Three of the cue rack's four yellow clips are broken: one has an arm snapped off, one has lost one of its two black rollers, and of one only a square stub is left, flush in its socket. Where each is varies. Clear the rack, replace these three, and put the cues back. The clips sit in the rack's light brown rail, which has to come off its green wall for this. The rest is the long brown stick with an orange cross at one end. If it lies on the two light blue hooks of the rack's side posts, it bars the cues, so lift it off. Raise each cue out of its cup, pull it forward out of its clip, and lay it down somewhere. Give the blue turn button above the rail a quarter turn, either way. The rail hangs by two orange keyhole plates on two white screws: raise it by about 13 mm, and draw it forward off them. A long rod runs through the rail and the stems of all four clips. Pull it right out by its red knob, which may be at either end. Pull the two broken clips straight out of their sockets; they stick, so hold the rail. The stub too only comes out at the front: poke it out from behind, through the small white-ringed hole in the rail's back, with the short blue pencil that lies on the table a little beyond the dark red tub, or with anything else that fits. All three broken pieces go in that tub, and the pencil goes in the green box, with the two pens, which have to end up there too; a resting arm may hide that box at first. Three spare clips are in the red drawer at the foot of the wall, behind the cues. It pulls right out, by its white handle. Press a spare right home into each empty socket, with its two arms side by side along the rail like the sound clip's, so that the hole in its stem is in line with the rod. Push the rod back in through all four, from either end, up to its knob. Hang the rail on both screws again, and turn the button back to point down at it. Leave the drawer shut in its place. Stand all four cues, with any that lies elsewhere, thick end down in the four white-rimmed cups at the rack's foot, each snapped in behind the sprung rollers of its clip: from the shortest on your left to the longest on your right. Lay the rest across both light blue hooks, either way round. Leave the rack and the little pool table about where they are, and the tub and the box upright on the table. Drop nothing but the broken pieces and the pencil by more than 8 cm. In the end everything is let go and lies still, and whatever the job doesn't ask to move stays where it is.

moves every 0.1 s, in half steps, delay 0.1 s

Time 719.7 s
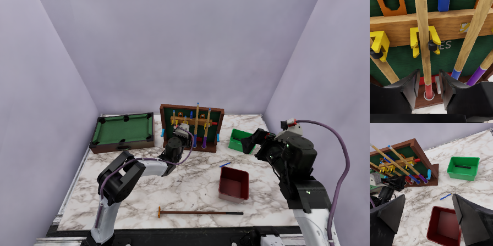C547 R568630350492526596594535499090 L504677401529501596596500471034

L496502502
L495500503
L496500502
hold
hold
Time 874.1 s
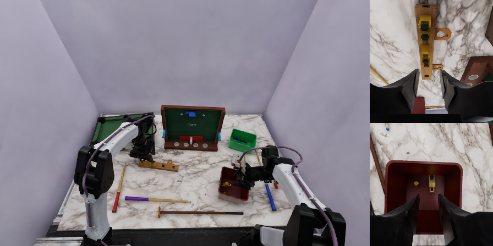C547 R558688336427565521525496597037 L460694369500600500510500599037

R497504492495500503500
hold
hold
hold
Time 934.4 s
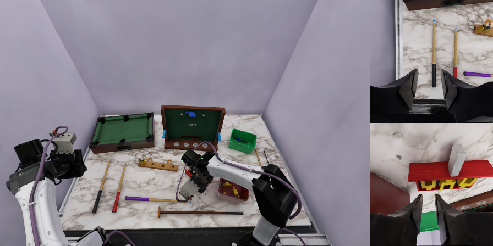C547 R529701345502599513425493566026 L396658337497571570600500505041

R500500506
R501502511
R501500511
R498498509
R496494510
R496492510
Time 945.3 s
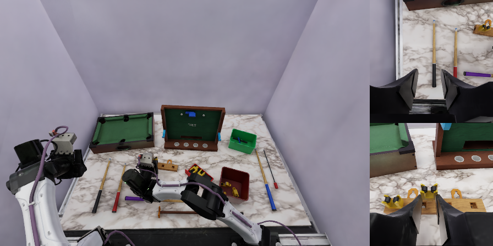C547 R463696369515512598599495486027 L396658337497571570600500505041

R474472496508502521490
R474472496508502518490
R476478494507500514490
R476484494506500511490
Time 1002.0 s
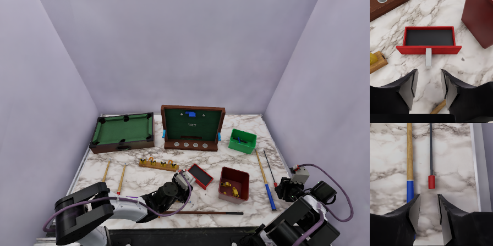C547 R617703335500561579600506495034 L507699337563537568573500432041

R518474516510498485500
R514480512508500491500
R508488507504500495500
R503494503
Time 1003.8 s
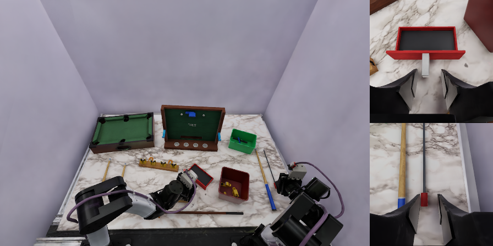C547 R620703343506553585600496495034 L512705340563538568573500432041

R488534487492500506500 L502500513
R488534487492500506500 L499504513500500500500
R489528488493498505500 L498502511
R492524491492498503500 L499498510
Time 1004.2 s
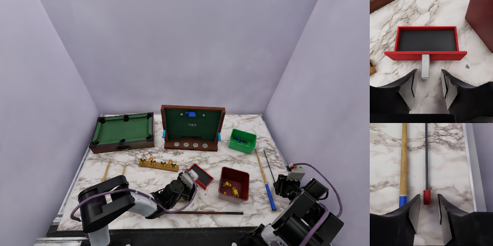C547 R619706342505555583600499495034 L513706341563539568573500432041

R494520492493500502500 L498498509
R494518492 L499498507
R494516492 L498498506
R497518492 L498498509
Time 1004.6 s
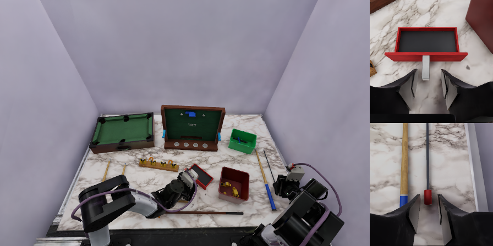C547 R618706342504555583600500495034 L513706342563539568573500432041

R497518492 L498498506
R497516492 L499498504
R497514492
R498508496
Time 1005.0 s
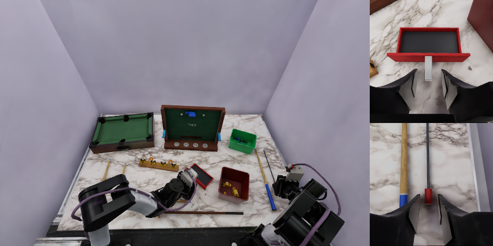C547 R618708341504557582600500495034 L512706342563539568574499432041

R498504496
hold
hold
hold
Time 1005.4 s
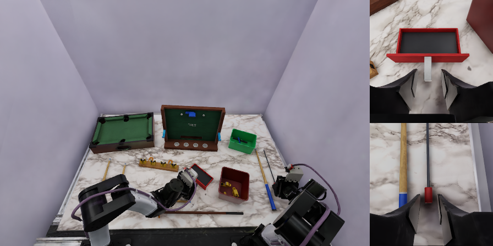C547 R618708340504558582600500495034 L513706342563538568573500432041

hold
hold
R502498501502500501466 L500502500500500500460
R502498501503500500466 L500502500500500500460
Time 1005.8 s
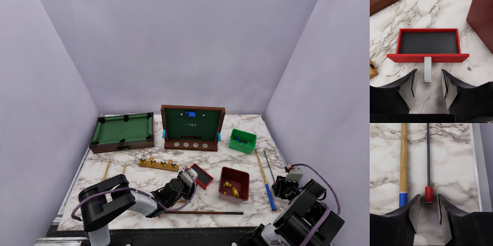C547 R618709340504558581600500495028 L513706343563538568573500432036

R502498501503500500478 L500502500500500500470
R500498503502498501487 L500500500500500500488
R500498503503498500487 L500500500500500500488
R500498503503498500487 L499500502500500500488
L499500502
R499498504 L497500500
L497500500
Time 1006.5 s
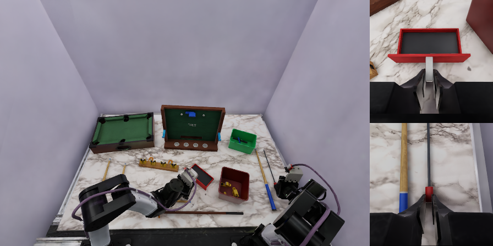C547 R618709340504558582600500495013 L513706343563538567573500432012

hold
hold
hold
R495474509516496500490 L487502494494496510490
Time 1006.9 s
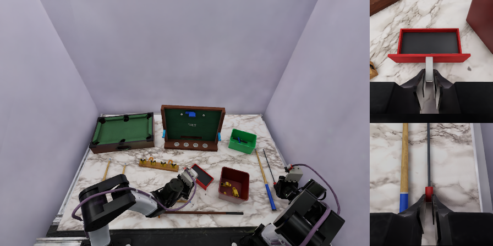C547 R618709341503557582600501496013 L513706343563538567573500432012

R490450518530492502490 L474504488487494521490
R479452497516496512490 L472486502491482516490
R472460478500502518490 L468470515494470510490
R474454475490506518490 L472466529498464506490
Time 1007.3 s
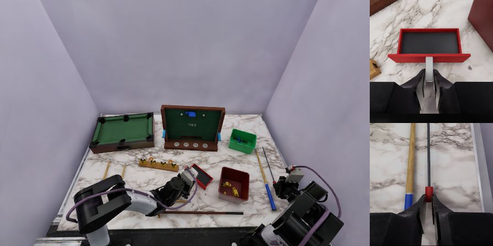C547 R616706341500552586600503499013 L511705343560542568574501433012

R480446477487506518490 L478460540497464503490
R495430488491506511490 L484454552499464502490
R502420494493506508490 L483448562500464500490
R519428506502506494490 L480448578500458497490
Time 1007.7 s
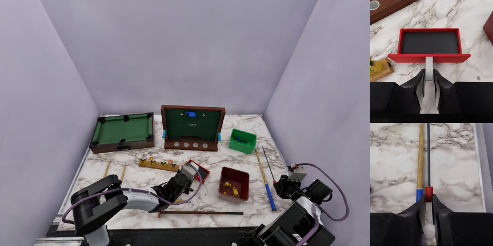C547 R613698339497554584600507498013 L510701348549544575583504444012

R535436515510506485490 L472456587500452497490
R535456515510506485490 L474472565498460499490
R531464514508506488490 L476492561498458499490
R528466511506506490490 L473506558498456499490
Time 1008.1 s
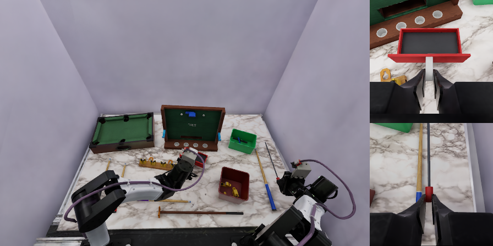C547 R615692340499552585600504498013 L509692361537540584591501460012

R523470510505504491490 L473514561500450497490
R522470509504504493490 L471514563503446497490
R522472509504506493490 L488512553501462496490
R522472509504506493490 L504512541501480496490
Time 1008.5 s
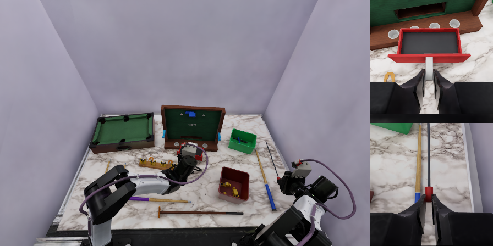C547 R615692340500551586600503498013 L508694370521539590597501477012

R519476506502504494490 L506508527500492497490
R513484503501504496490 L504504522500498500490
R508492499 L507498522500502500490
R504500495 L511494523
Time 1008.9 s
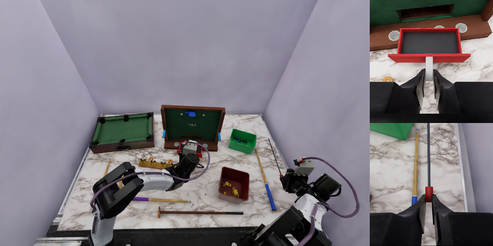C547 R617688341502549587600500498013 L508697374517539590598501482012

L509494524
L507494519
L507494517
L507492517
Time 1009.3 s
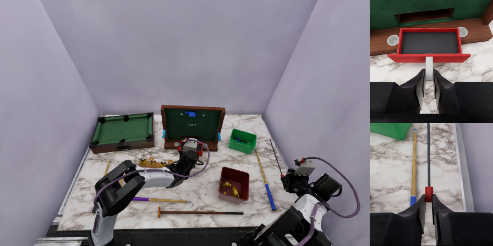C547 R618688341503550587600499496013 L509697377518539590598500481012

R496502499 L507492517
R497502500 L504492517501498498490
R497502500 L504494517
R497504500 L502494513
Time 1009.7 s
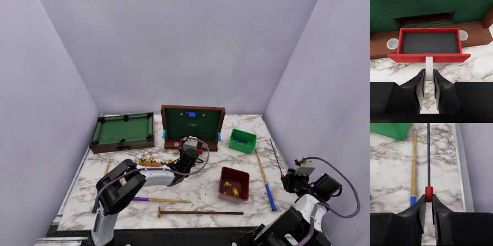C547 R618688341504550587600499496013 L509697379518539590598500481012

R497502500 L503494508
L503494505
L503494503
L503494503
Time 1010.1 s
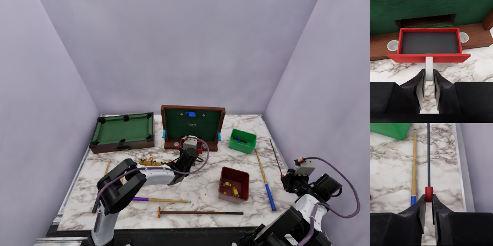C547 R618688341503550587600500496013 L509697381517539590598499481012

L502496501
hold
hold
L498504499
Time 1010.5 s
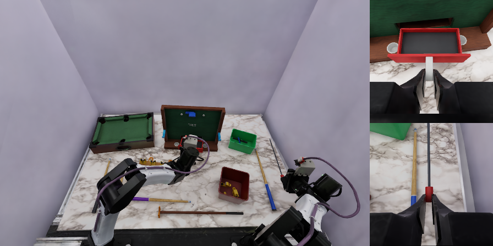C547 R618688341503550587600500496013 L510696381518538591598499481012

L498504499
hold
hold
hold
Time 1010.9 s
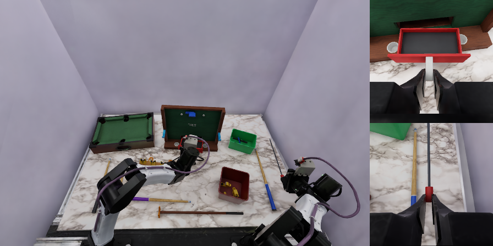C547 R618688341503550587600500496013 L509696381518539591598499481012

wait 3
L499500504
L499500510
L501498514
L500498518
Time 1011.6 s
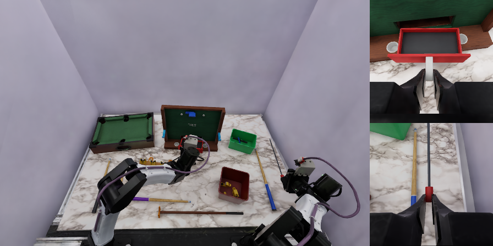C547 R618688341503550587600500496013 L510696381517539590598500481012

L496498520
L493498520
L490500518
L490500515500502500490
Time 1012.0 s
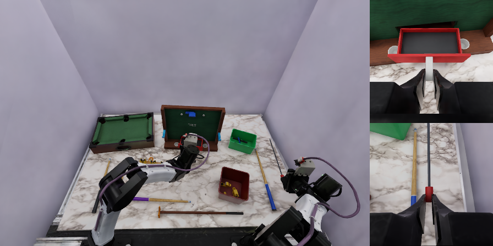C547 R618688341503550587600500496013 L509696384516538591598500483012

L491500513
L492502515
L494500513
L491502516500498500490
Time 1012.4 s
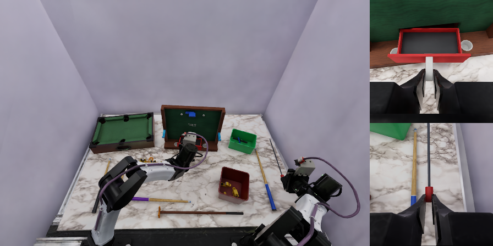C547 R618688341503550587600500496013 L508696386517539591598500482012

L491504519500494500490
L490504520500492500490
L489506522499488502490
L487508521499484502490
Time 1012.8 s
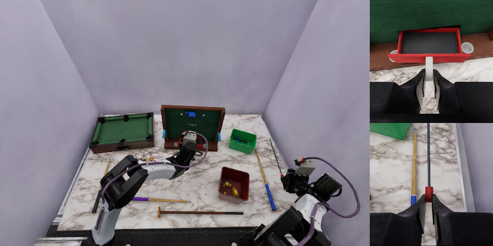C547 R618688341503550587600500496013 L508697388516539591598500482012

L485506517499484502490
L485506517499484502490
L487506515499482502490
L487506515499484502490
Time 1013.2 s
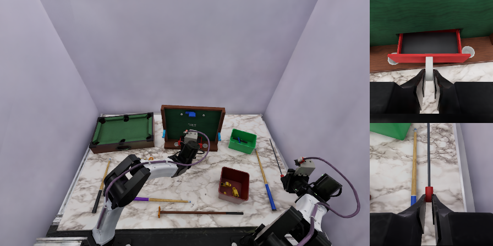C547 R618688341503550587600500496013 L509697390513539591599500485012

L487508515500482503490
L488508514500484503490
L488508514500484503490
L489506512500486503490
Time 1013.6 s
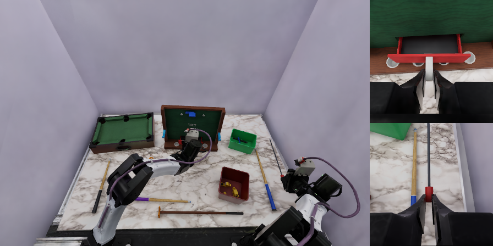C547 R618688341503550587600500496013 L510697392510539591599500489012

L492504512499488502490
L494504513499490502490
L495504514500492500490
L497504516500494500490
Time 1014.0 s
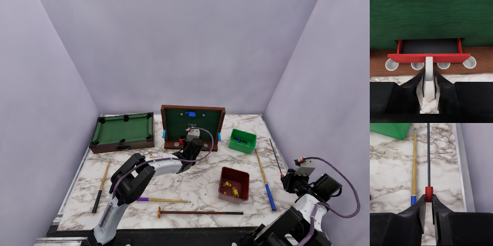C547 R618688341503550587600500496013 L511698394507539592600501492012

L498502517
L498500514
L498498514501498498490
L498500514
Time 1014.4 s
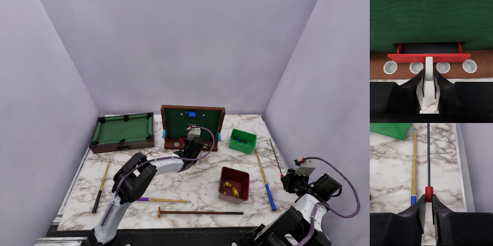C547 R618688341503550587600500496013 L512698396505539592600502493012

L501500517
L500500521
L500500521
L500500518
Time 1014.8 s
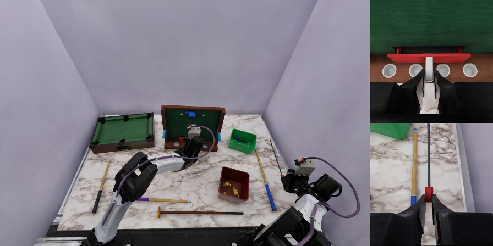C547 R618688341503550587600500496013 L512698399505539592600501494012

L500502518500502497490
L500502518
L500502518500500497490
L501500514
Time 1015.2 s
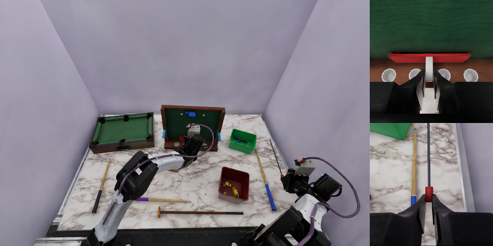C547 R618688341503550587600500496013 L512698401505538592600500495012

L501500508
L499500504
L499500504
L499500504
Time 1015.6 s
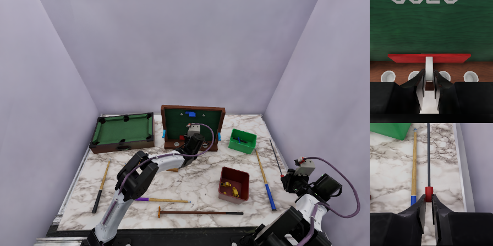C547 R618688341503550587600500496013 L512698402504538592600500495012

L499500504
L499500504
L499500504
L499498504
L499498504
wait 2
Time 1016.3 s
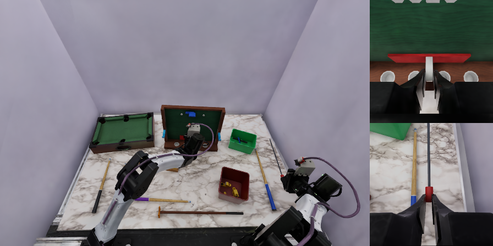C547 R618688341503550587600500496013 L512698402505539592600500495012

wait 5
L500498503501500498528
L500498503501500498528
L499498502501500498526
L502502494
L509506487
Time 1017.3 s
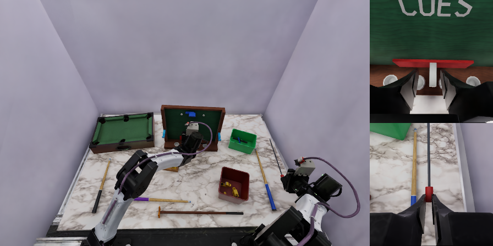C547 R618688341503550587600500496013 L511697404504537593600499496039

L509508487
L505508488
L498496466499498502500
L492482442499496502500
L493474432495494496500
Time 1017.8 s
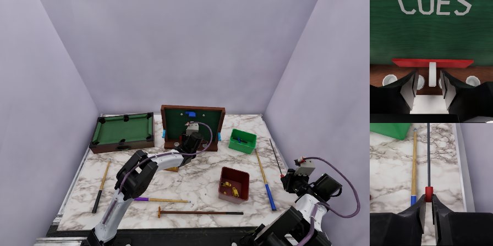C547 R618688341503550587600500496013 L511699403504538592600499496039

L497446439495492488500
L493432457493484478500
L478442465488474474500
L462456464483468471500
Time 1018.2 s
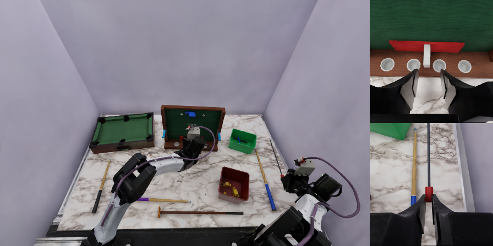C547 R618688341503550587600500496013 L513696395505541591600494497039

L456462462480464469500
L452454458478462467506
L448444457479460466506
L440440456479458466509
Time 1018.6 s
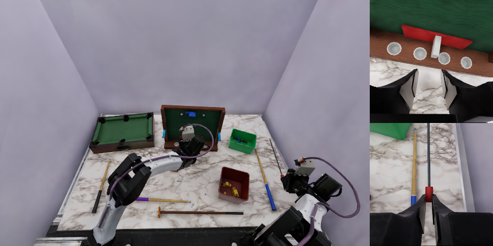C547 R618688341503550587600500496013 L509696390499550587598482512042

L438440456479456466506
L433444455475458468509
L428450455474458469505
L419458453471458469508
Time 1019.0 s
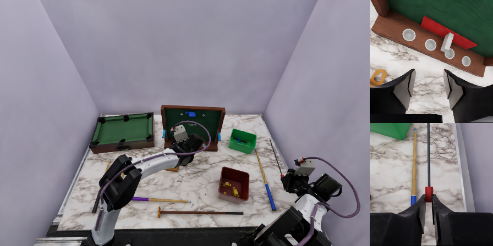C547 R618688341503550587600500496013 L503691383492559580590470531052

L416464450468456469505
L417468446465458470509
L416476445463458470505
L417480446461460471508
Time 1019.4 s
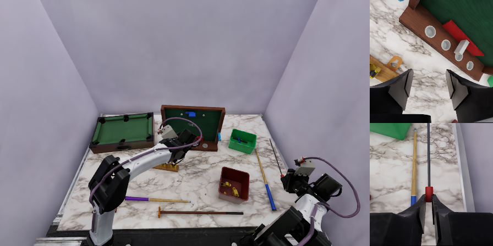C547 R618688341503550587600500496013 L494688379487571570577463551061

L419482447460460473505
L422488450459462474506
L426492451459464474500
L433494452459464474500
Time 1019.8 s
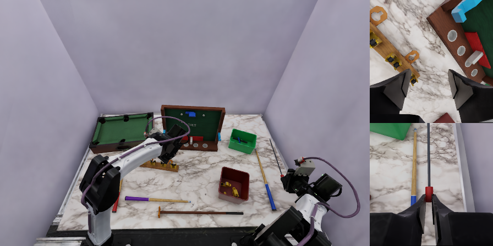C547 R618688341503550587600500496013 L484689375486583554561465571068

L437494450456464475500
L446496450454464473500
L453496451452464473500
L459506450450466475500
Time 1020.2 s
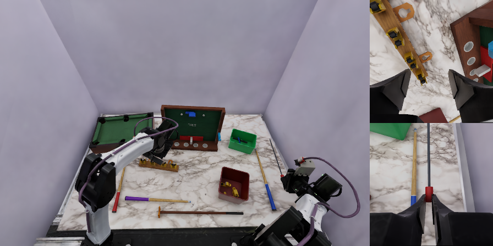C547 R618688341503550587600500496013 L475691372489593536544472585069

L464514450446466477500
L473528449443468480500
L480536447439468481500
L487534457451474486500
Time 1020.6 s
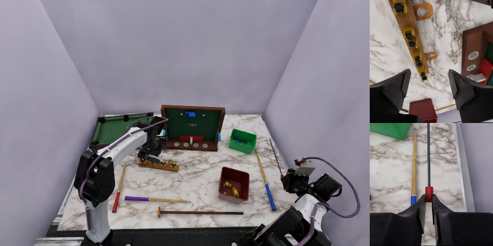C547 R618688341503550587600500496013 L471692370498598518527483595069

L489524467464482492500
L491512471476488497500
L490506478484492500500
L488508484487494502500
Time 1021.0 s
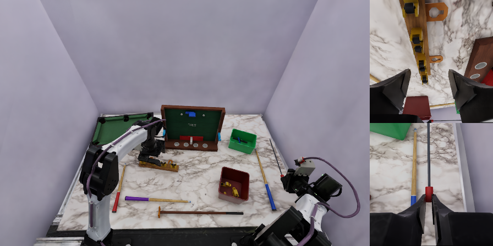C547 R618688341503550587600500496013 L471696369502600506519493598069

L485510487489496504500
L482516484488496505500
L479518479486496507500
L480518477488496505500
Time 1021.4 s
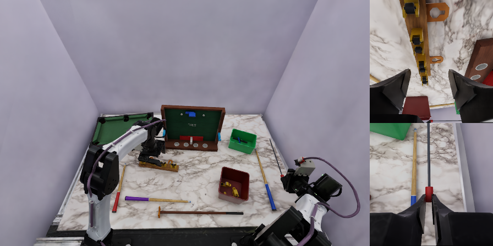C547 R618688341503550587600500496013 L471697369502600505519494598069

L480514477488496505500
L480514477488496505500
L480514474485496505500
L478514473485496505500
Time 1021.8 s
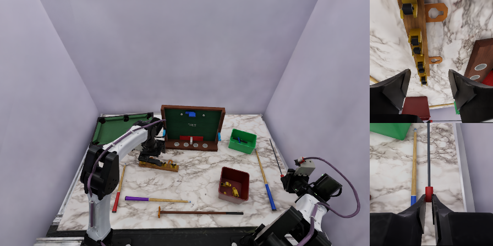C547 R618688341503550587600500496013 L471697370502600506519494598069

L478514473485496505500
L483514474488496505500
L487512475488498505500
L492508479490500505500
L496502489495500503500
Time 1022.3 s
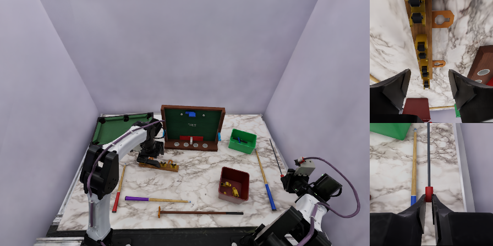C547 R618688341503550587600500496013 L469699368501600502517498598069

L500500494
hold
L503498503
L500498503
